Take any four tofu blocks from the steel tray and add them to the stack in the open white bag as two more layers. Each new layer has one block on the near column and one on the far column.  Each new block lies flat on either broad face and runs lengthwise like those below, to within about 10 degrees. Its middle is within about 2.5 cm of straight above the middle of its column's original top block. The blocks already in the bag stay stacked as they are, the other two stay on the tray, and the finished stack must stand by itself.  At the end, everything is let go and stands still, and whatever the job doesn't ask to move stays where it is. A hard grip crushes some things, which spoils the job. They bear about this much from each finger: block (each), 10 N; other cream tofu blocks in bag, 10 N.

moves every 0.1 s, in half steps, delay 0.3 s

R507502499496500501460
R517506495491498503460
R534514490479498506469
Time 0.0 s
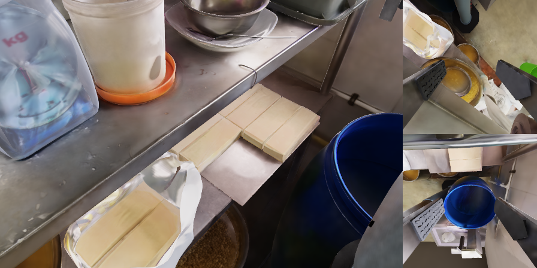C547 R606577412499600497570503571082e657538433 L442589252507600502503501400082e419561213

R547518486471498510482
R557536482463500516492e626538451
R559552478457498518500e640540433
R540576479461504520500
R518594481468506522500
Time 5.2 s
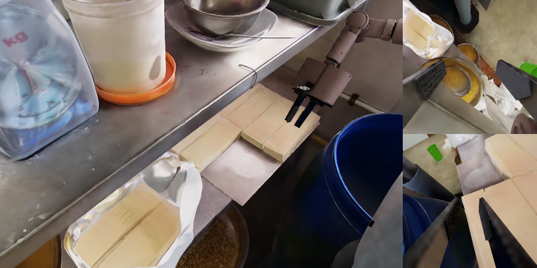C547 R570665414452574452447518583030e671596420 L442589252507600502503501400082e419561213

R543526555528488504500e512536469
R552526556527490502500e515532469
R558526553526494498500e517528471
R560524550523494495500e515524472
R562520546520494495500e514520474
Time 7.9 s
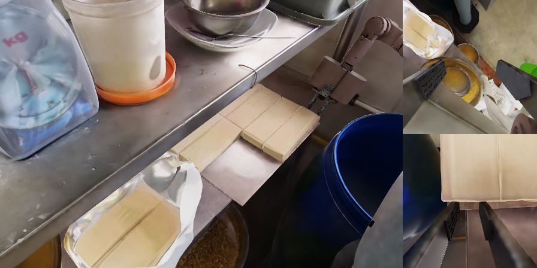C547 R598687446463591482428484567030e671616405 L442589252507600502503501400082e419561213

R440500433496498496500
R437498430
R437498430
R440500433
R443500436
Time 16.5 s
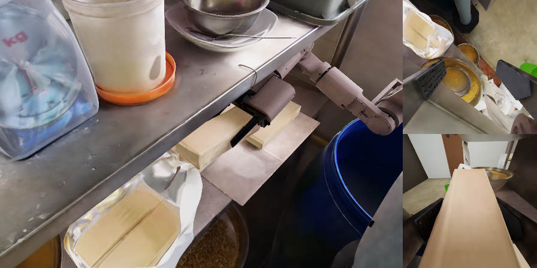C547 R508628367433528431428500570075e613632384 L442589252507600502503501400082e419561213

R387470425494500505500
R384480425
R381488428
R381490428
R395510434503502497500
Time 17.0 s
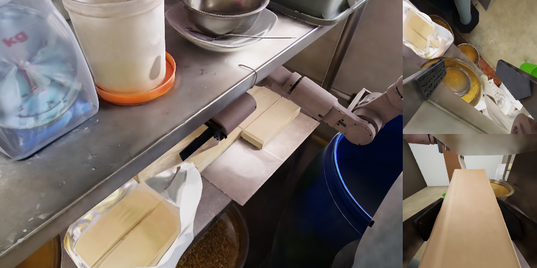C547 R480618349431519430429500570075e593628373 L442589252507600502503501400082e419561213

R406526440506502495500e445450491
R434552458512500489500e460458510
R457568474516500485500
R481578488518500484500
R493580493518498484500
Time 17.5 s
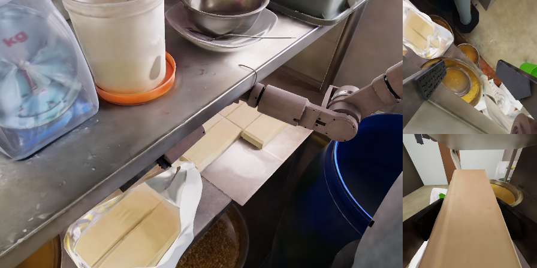C547 R454623334431523432430500571075e577617367 L442589252507600502503501400082e419561213

R499580499518500484500
R499574501518500484500e491482517
R500554500512500489500e492482518
R499534501507500493500
R499516501
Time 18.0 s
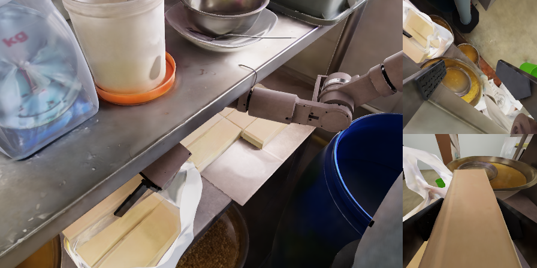C547 R451643332436544437429500571075e572611368 L442589252507600502503501400082e419561213

R500504500
hold
hold
hold
R500510497
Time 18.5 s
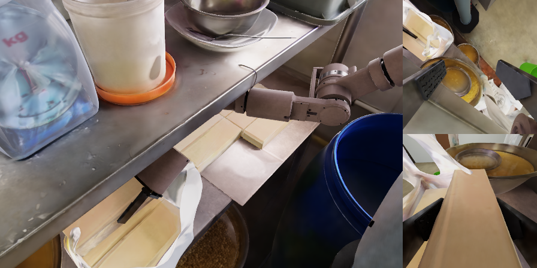C547 R451650332438549439429500571075e571609370 L442589252507600502503501400082e419561213

R500520494
R500524494
R500522497
R500512497
Re498494507
Re498494510
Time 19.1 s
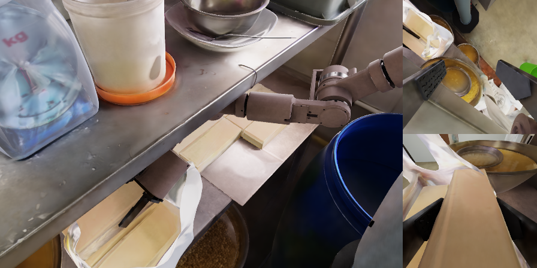C547 R451654331438550439429500571075e571609370 L442589252507600502503501400082e419561213

hold
hold
hold
R500500500500498500508
R500500500500498500508
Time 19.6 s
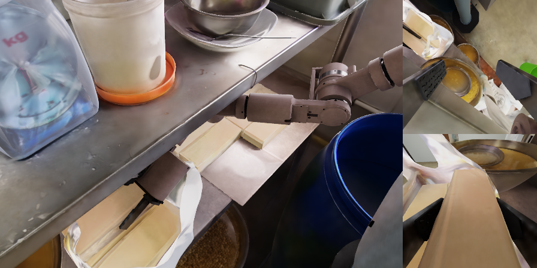C547 R451655331438549439429499571075e571609371 L442589252507600502503501400082e419561213

hold
hold
hold
hold
hold
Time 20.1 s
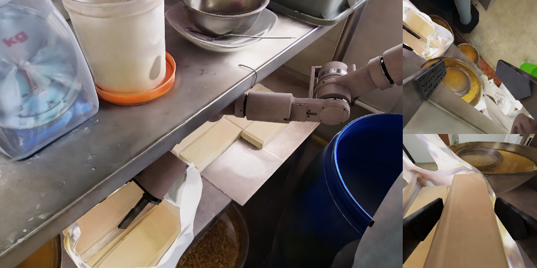C547 R450653331438549438429499571082e571609371 L442589252507600502503501400082e419561213

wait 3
R503488503
R505476506499500501500
R512452513497500506500
R521436519494500505500
R546446526494500508500
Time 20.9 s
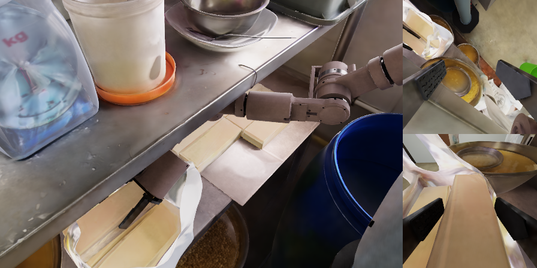C547 R451652331438549438429500570082e572609371 L442589252507600502503501400082e419561213

R567460531496500507500
R595474543494500505500e590556550
R611474549494500505500e604556553
R615490556
R607496559501502501500
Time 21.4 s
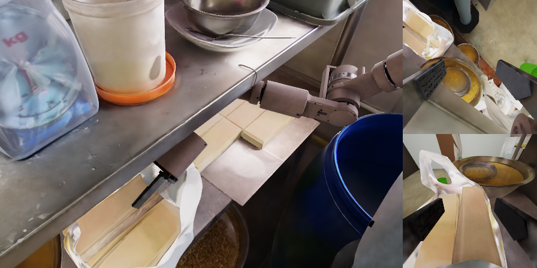C547 R461638337436541436429499571082e582617378 L442589252507600502503501400082e419561213

R591502560504502502500
R581508558506500500500
R582516571510500499500
R588524585513500499500
R589534595516502499500
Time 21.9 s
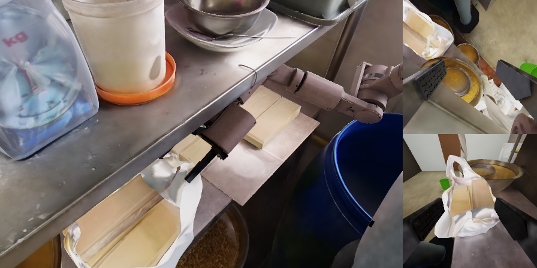C547 R487634350434539435429498571082e606626390 L442589252507600502503501400082e419561213

R586540598519502496500
R583542598520502495500
R583540598520502498500e574490529
R584540596519502496500e574488524
R584540596520504495500
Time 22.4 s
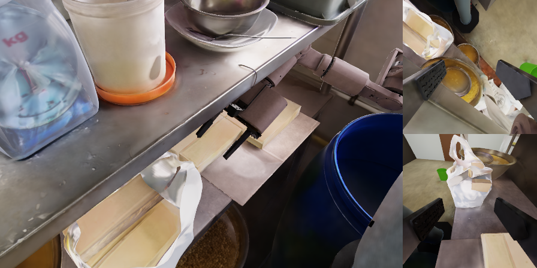C547 R508641372435548441429489570082e625626401 L442589252507600502503501400082e419561213

R584540596520504495500
R584540596520504495500
R583540595521504494500
R584540594521506494500
R583540595520506492500
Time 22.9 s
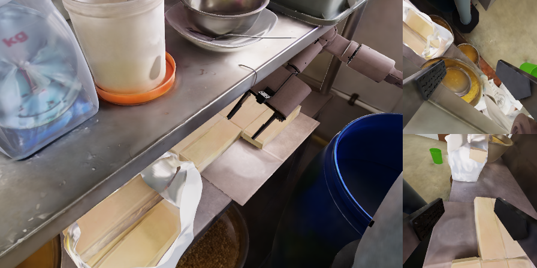C547 R529651396435559452430478568082e644621408 L442589252507600502503501400082e419561213

R583540595522506491500
R580538598522508491500
R580538598522508491500
R579538596522508488500
R577538595523510487500e537480501
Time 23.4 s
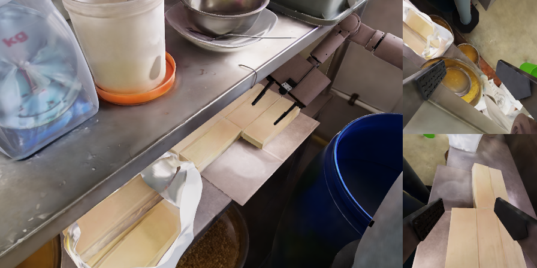C547 R550660420437571468431469566082e661614411 L442589252507600502503501400082e419561213

R575538595525510485500e533484500
R573538593525510482500
R570534590528512480500
R566532589530514480500
R554526570528512480500
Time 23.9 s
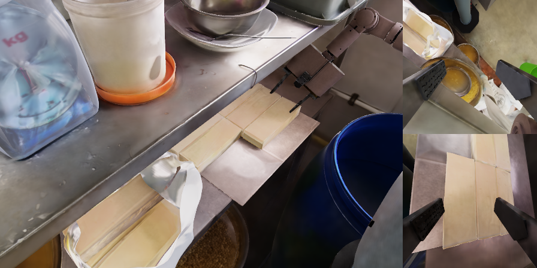C547 R569670445444582488432463564082e671608412 L442589252507600502503501400082e419561213

R542522554525512480500
R526512533519508485500
R514506517513506491500
R505502506507504496500
R501500501
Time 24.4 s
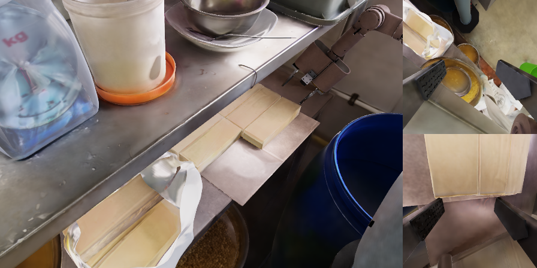C547 R583677463459590514433460562082e676604413 L442589252507600502503501400082e419561213

hold
hold
hold
R499510501497498497460
R497518500496498496460
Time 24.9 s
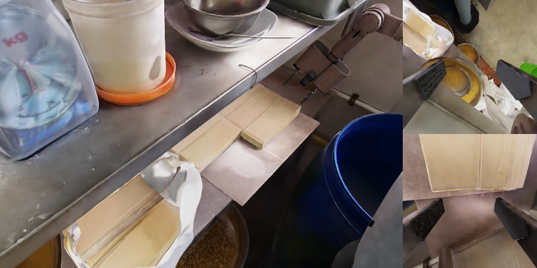C547 R584677465462591519433459562082e676604413 L442589252507600502503501400082e419561213

R496526498493500496469
R496530498492500494482
R496532498490500495492
R493532498492498497500
R488526490
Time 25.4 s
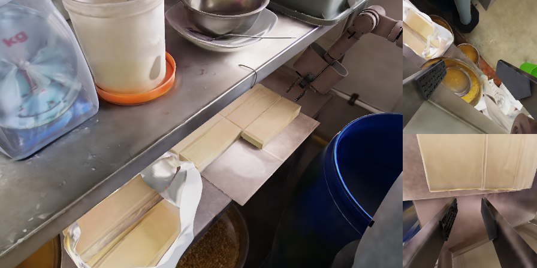C547 R584681465465592516431463563035e672606413 L442589252507600502503501400082e419561213

R481516482497500497500
R480508475496500498500
R477500472
R476500457489498500500
R470500441480496499500
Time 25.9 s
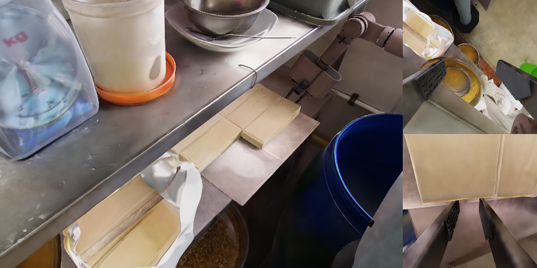C547 R582688463468594511430469564031e666610413 L442589252507600502503501400082e419561213

R461500429480496499500
R459500424484496501500
R459500424492496500500
R460500428
R468500445
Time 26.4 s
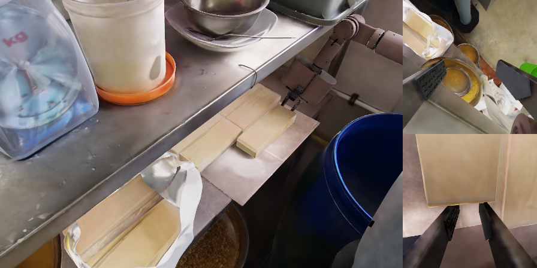C547 R575688450469595499429477567031e660612413 L442589252507600502503501400082e419561213

R479500462
R491500481
R497500491
hold
hold
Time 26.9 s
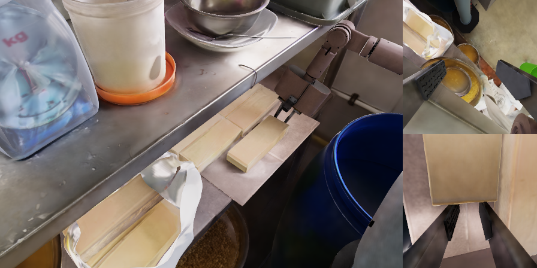C547 R568688437469595497428479566031e657616411 L442589252507600502503501400082e419561213

hold
R507492499500500500540
R516484499500500500540
R520472498494500503529
R523464501491498505512
R513458499480496511500
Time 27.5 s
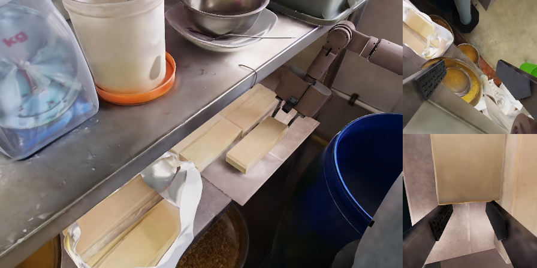C547 R568687435469595496428479566062e658615411 L442589252507600502503501400082e419561213

R500458494468494516500
R484460482464496520500
R471462469464496523500
R452474449468496530500
R439482434471496533500
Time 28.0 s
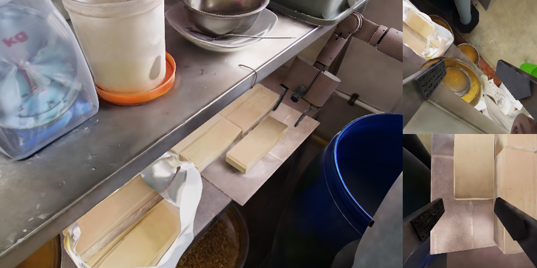C547 R570677433461589478427484566082e661612413 L442589252507600502503501400082e419561213

R436488423471494533500
R435488424471494533500
R443490433475494529500
R451490442479496525500
R462502462485496516500
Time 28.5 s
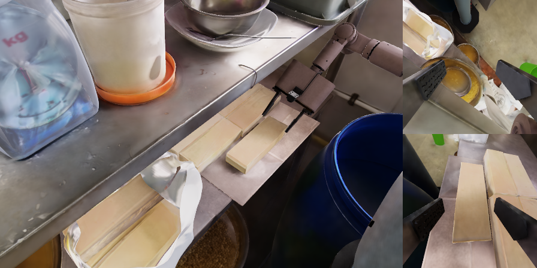C547 R557671418441566454427482566082e656618409 L442589252507600502503501400082e419561213

R471514478490498512500
R479518495494500505500
R486522502
R493512504
R496504501
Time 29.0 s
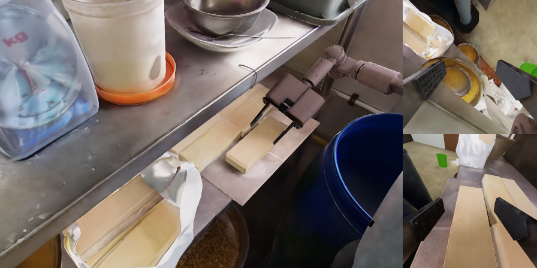C547 R547672408433548443428478566082e648625403 L442589252507600502503501400082e419561213

hold
hold
hold
hold
R499508496
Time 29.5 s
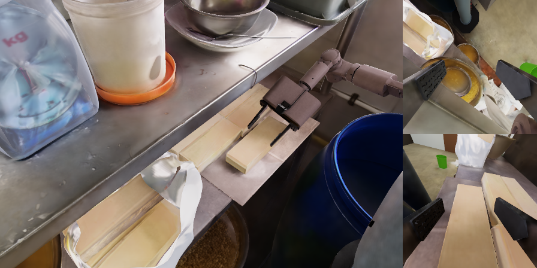C547 R546674408433548443428479567082e645626403 L442589252507600502503501400082e419561213

R499518493500498500500
R496524498
R490524507
R485524511
R484524512
R490526507493500493500
R497526500486500485500
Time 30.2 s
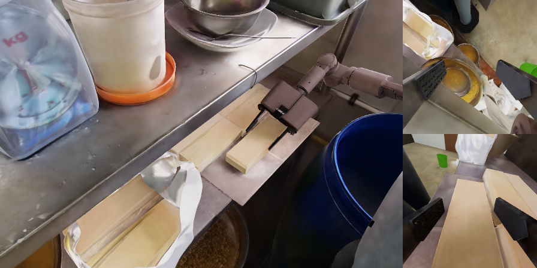C547 R545679409434548443428479566082e642626403 L442589252507600502503501400082e419561213

R499524499482500481500
R500522497478500477500
R497510500486500485500
R494498503
hold
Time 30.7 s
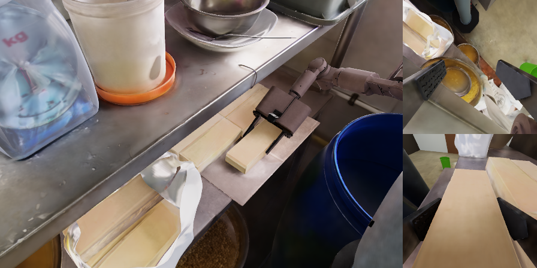C547 R544687409439549438426494567082e632623406 L442589252507600502503501400082e419561213

hold
hold
R500500500500500500495
R501500499500500500495
R500500500500500500495
R500500500500500500495
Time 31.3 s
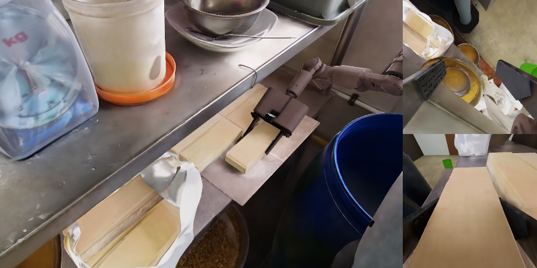C547 R544687409441549436426500567081e627620408 L442589252507600502503501400082e419561213

R500500500500500500495
hold
hold
hold
hold
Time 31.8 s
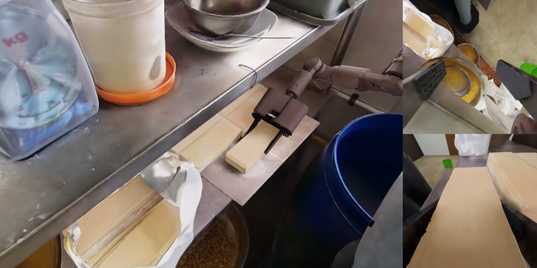C547 R544687409441549436426500567075e627621408 L442589252507600502503501400082e419561213

hold
R500488500
R500476500
R501458499
R500440500
R501448501
R501464501
R500482500
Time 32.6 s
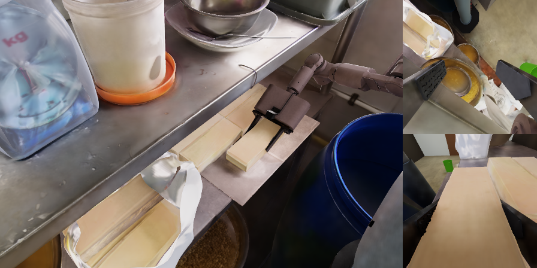C547 R544682409442550435426501567075e631621408 L442589252507600502503501400082e419561213

R500494500
R499498501
hold
hold
hold
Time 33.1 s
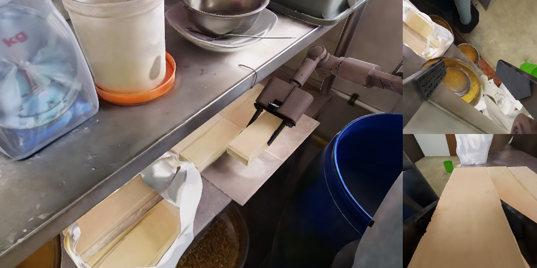C547 R544676409442550435426500567075e634621408 L442589252507600502503501400082e419561213

hold
R495488494
R491480487499500501500
R480460472497500506500
R470442462497500506500
R461422449496500507500
R454408439494500508500
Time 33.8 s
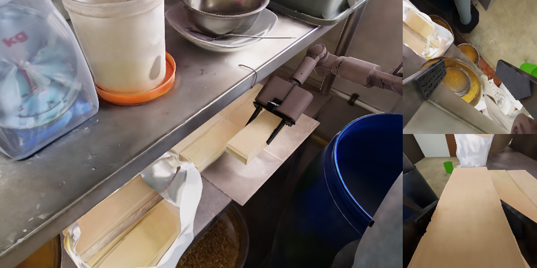C547 R542672407441549435426500567075e635622408 L442589252507600502503501400082e419561213

R449402430493498510500
R444404429493498510500
R440410424493500510500
R436414423493500510500
R432420418491500511500
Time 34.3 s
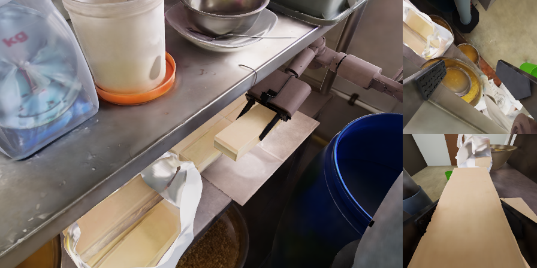C547 R531651392439541433426501568075e634625404 L442589252507600502503501400082e419561213

R428424417490500512500
R427432413490500512500
R424436410490500512500
R423444405491500511500e430514442
R418448404490500510500e427512437
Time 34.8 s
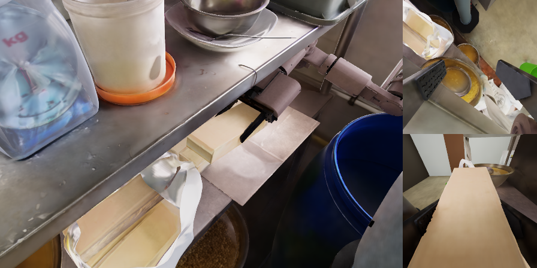C547 R514631372435530430427500568075e624629397 L442589252507600502503501400082e419561213

R417458399491500508500
R417468397494500505500
R417480394
R418486391
R419496392
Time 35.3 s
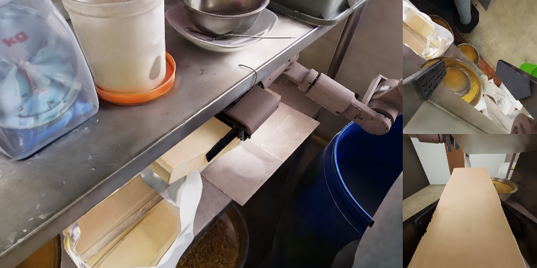C547 R494619349433520429427500569075e608631383 L442589252507600502503501400082e419561213

R419502392
R435524410506500495500
R450544429510500490500
R469564458516500488500
R482574475516500485500
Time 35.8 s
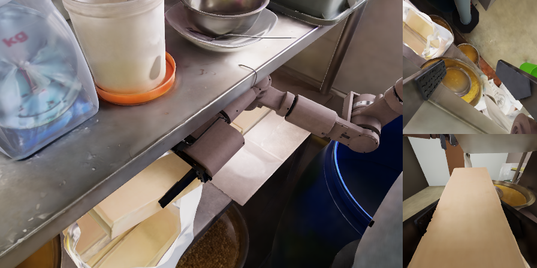C547 R474620323433521429427500569075e593629368 L442589252507600502503501400082e419561213

R492580491518500484500e491488519
R497582497518500484500e492488524
R500574503517500486500
R500566503516500488500
R499550499509500492500
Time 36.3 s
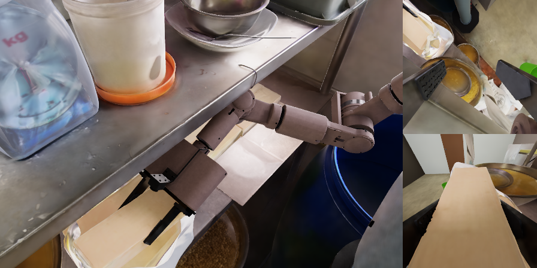C547 R468638315437539433427500569075e588626365 L442589252507600502503501400082e419561213

R499536499
R499528499
R499524499e502498511
R499512499e500496514
R499504501
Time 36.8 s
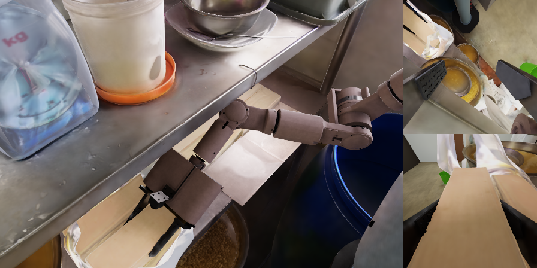C547 R469653315440549437427500568075e587625367 L442589252507600502503501400082e419561213

hold
hold
hold
R500498500501500501508
R500498500501500501508
hold
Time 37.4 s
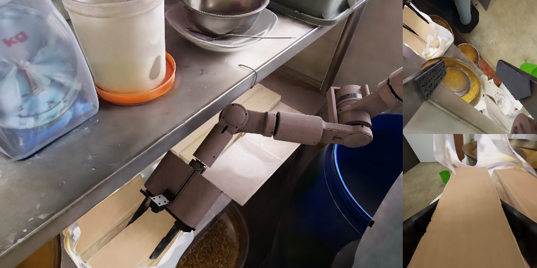C547 R469655315440549437427500569075e588625368 L442589252507600502503501400082e419561213

hold
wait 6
R503488503
R505476506499500501500
R512452513496498504500
R518434522494500505500
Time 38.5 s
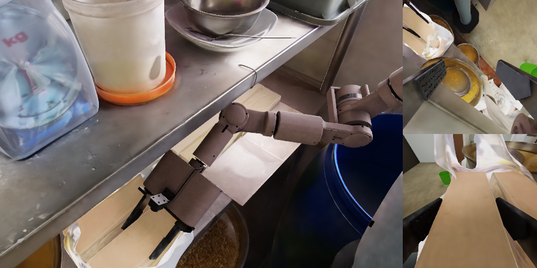C547 R468653315440548437427499569082e588625368 L442589252507600502503501400082e419561213

R535442544493500507500
R554458561494500508500
R571470585494502505500
R580472598494504505500
R574486614497510503500
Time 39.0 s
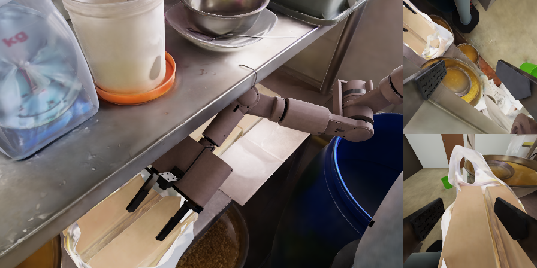C547 R474640321438542434427499568082e593626374 L442589252507600502503501400082e419561213

R565498620500514500500
R549510623504520496500
R538520626506524492500
R525530624509528489500
R517534624510530488500
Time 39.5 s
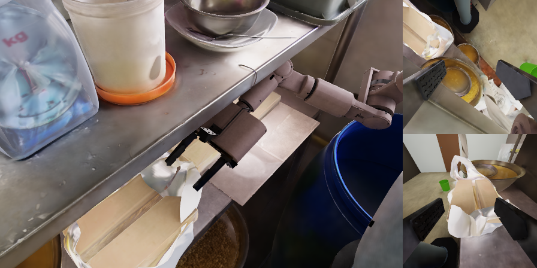C547 R491635347432538438432499574082e611630388 L442589252507600502503501400082e419561213

R514534621509530489500
R514534621506530489500
R514534621506530489500
R516534622508530488500
R516534619506530486500
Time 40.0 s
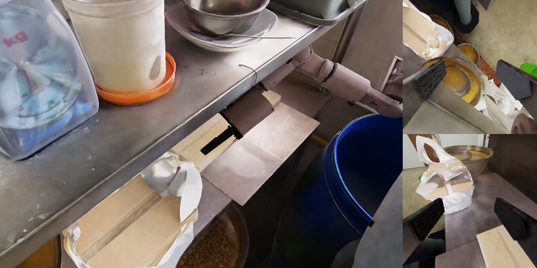C547 R496642378423549459453500588082e623628396 L442589252507600502503501400082e419561213

R516532619505530487500
R514532621505530487500
R514532621503530486500
R517532618502530485500
R517532615502532485500e481494506
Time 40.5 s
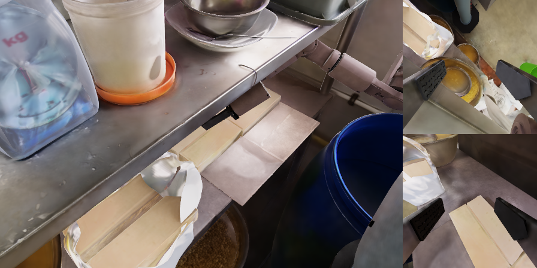C547 R500651409421559483479500598082e627626401 L442589252507600502503501400082e419561213

R520532612502534485500e477496502
R520534607499536484500
R523534601498536483500
R525534594498536483500
R527532587496538484500
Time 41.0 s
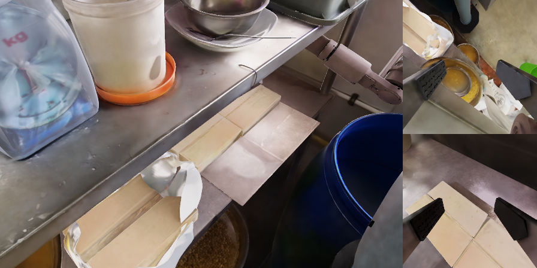C547 R505660439429570507509499600082e624623404 L442589252507600502503501400082e419561213

R527532584496538487500
R530536585496540487500
R532540585495542488500
R527532573495538491500
R522526562495532491500
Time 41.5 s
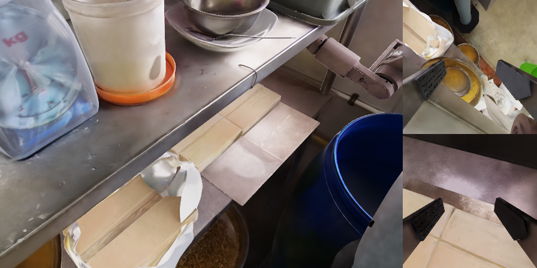C547 R513669463446580526543500590082e616620406 L442589252507600502503501400082e419561213

R514516542496520496500
R508508526497512497500
R504504513499506499500e485496495
R498500504
hold
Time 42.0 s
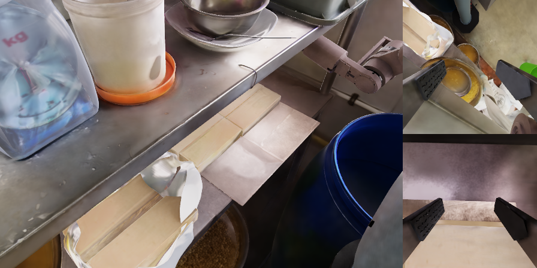C547 R519677479460584536566499575082e608617407 L442589252507600502503501400082e419561213

hold
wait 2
R500512500
R499526501
R497546503
R496562504
